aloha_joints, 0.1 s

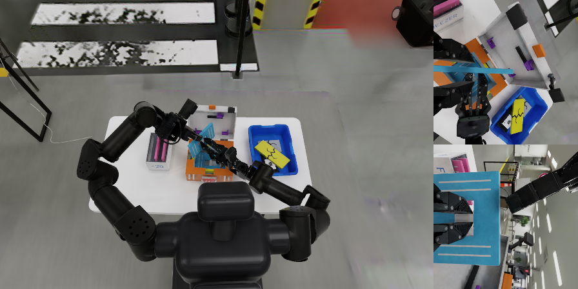R joints -30 -38 62 -102 -35 -7 -8, 503 56 237, 69 72 -5, 73 -68 10, 14. L joints -80 44 -59 -98 126 78 43, 486 84 324, 34 -39 -85, -67 -74 7, 34. Camera -129 30 1339, 49 -3 -87, -3 -100 2
[-1.401, 0.775, -1.027, -1.710, 2.194, 1.357, 0.751, 0.33, -0.532, -0.656, 1.082, -1.772, -0.610, -0.115, -0.140, 0.14]

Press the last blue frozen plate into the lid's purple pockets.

[-1.410, 0.841, -1.010, -1.729, 2.166, 1.281, 0.579, 0.23, -0.494, -0.622, 1.078, -1.797, -0.585, -0.088, -0.296, 0.00]
